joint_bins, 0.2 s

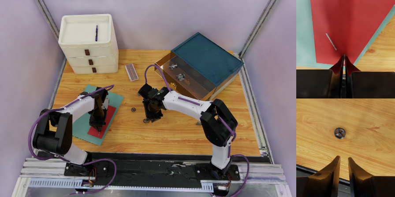R joints 50 109 80 -44 -2 37, 236 12 59, 17 25 -95, 25 -95 -20, 16. L joints -11 88 47 -49 -3 -8, 198 271 22, 1 6 -100, -7 -100 -6, 0. Camera -164 1 957, 51 2 -86, 3 -100 -1

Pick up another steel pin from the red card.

127 103 96 162 126 132 47 128 128 128 128 128 128 0
